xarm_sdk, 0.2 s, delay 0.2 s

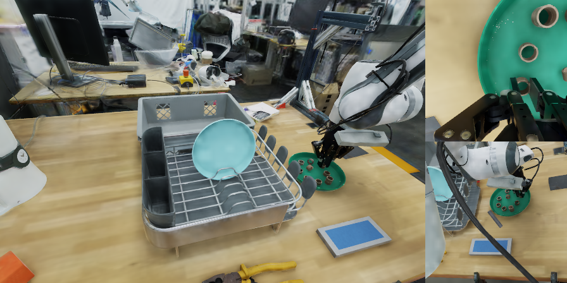R 565 23 22, 0 0 -100, 20 98 0, 19. Camera 125 539 480, 79 -20 -58, -21 -98 5
arm.set_servo_cartesian([565.2, 23.1, 21.7, -179.8, 0.0, 168.7])
arm.set_gripper_position(181)

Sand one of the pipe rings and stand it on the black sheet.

arm.set_servo_cartesian([537.6, 27.5, 65.0, -179.9, -0.2, 169.7])
arm.set_gripper_position(0)
